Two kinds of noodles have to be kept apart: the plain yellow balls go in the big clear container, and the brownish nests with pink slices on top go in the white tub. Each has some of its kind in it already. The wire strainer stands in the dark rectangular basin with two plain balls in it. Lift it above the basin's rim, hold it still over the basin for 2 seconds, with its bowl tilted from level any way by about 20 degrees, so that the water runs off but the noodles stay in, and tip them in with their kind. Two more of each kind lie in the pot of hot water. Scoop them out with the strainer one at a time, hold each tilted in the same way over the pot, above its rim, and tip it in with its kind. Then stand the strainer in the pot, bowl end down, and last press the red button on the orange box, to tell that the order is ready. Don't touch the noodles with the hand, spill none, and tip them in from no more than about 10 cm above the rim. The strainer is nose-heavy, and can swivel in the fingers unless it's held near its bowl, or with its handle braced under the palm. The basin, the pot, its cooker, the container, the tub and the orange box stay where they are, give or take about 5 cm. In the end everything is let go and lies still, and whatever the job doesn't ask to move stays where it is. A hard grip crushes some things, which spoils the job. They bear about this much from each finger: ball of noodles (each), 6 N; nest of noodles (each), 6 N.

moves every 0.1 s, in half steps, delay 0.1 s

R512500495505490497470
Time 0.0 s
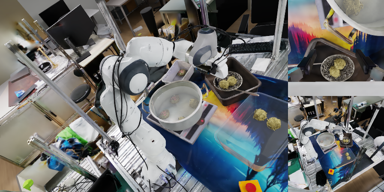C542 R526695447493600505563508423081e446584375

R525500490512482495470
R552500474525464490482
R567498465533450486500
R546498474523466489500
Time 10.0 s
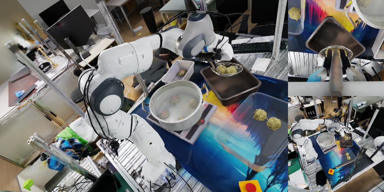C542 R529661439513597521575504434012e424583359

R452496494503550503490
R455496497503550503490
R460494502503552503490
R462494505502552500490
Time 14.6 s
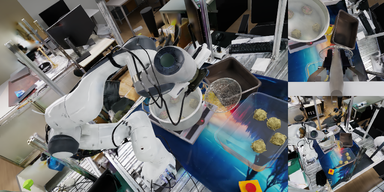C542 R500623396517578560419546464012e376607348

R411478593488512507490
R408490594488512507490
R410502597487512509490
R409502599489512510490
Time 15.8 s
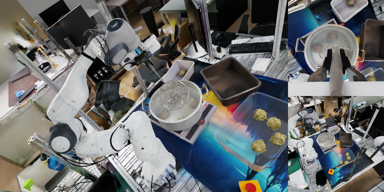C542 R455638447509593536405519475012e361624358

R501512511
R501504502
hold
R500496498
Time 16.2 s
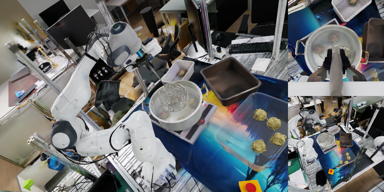C542 R454640448509593536405519476012e360627362

R503498497
R505500497
hold
hold
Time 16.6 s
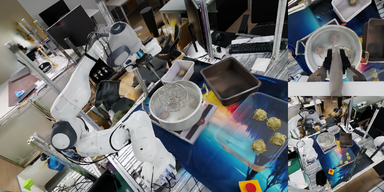C542 R455640448509593536405519476012e360627361

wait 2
R500510502
R500520502
R499546504
R499562506e479544509
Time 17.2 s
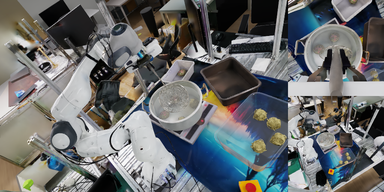C542 R455644448509593536405519476012e359629362

R499566504500502498490e479548509
R501558502
R500540500
R499530498
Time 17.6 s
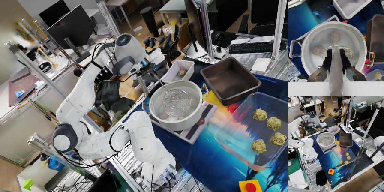C542 R455656448510593535405519477012e356635362

R501516490
R500510484
R502504476
R502500469
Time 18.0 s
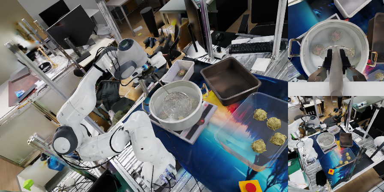C542 R455658446511593536405520477012e355637360

R501500463
R502500461
R501500457
R501500457e500508467
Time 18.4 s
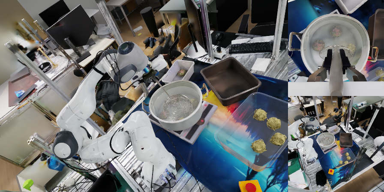C542 R456658439510592537405520477012e355639356

R503502455e502506466
R501500465
R502500478
R501500486496502499490
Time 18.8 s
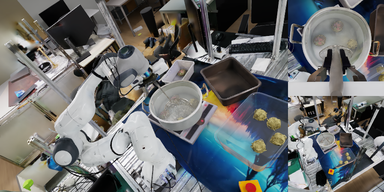C542 R456658431510593536405520477012e355640352

R497502512490500499490
R497502530484500498490e509462521
R496506557478500498490e514444541
R498506565474502498490
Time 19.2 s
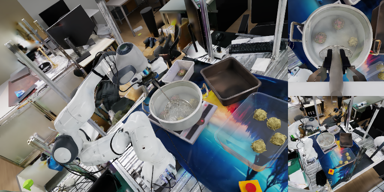C542 R455659436511596527405518474012e356636356

R496508573469500498490
R495508577468500496490
R484494579468492498490e522466594
R475478576466484496490e525476591
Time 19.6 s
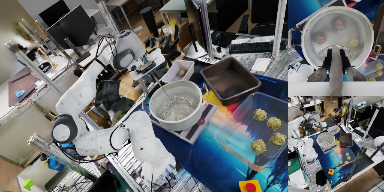C542 R453661452513599505406514468012e361626369

R461454564468474494490
R453444556472468495490
R442434533482464498490
R442434518484460496490e513476489
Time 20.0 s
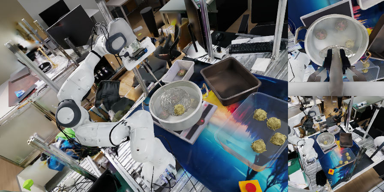C542 R444651464518598491417510445012e364621378

R447438505489460495490e505486479
R448442501491462496490
R466456498495472497490
R479468495495482497490
